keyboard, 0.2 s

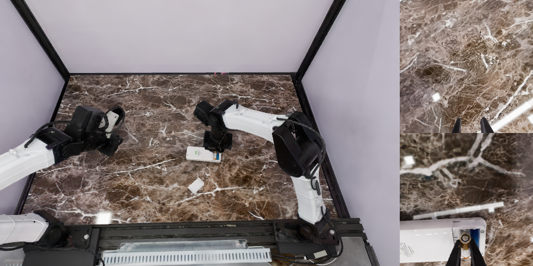R 82 805 416, 0 100 0, 99 0 -13, 9. L -268 702 401, 27 81 51, 88 0 -47, 21. Camera 838, 2 85 53, 100 -2 0

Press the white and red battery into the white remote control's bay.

R> x9 L> x1
